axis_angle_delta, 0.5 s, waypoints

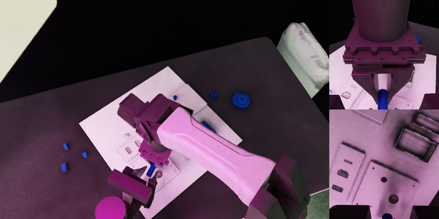R 329 -23 93, 8 -7 -99, -71 -71 -1, 12. L 310 -7 85, 68 -69 -26, -71 -70 0, 32. Camera 144 8 757, 45 -15 -88, -31 -95 0

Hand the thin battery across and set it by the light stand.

right gripper: 0.0
left position: 0.2 -0.1 0.4; rotation: -0.74 -0.60 0.30 0.9; gripper: 3.2
